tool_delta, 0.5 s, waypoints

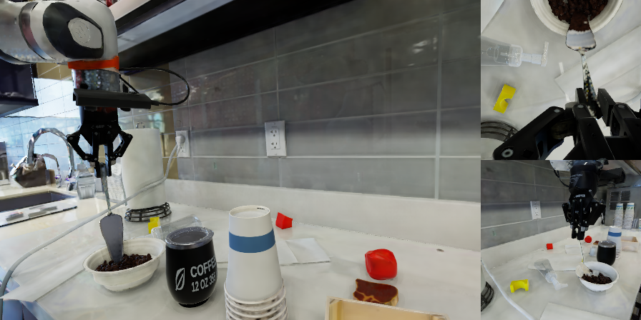R -320 61 576, -11 99 11, -73 -1 -68, 19. Camera 283, -1 9 100, 100 6 0

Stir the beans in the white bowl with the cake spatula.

R550537493501498500481
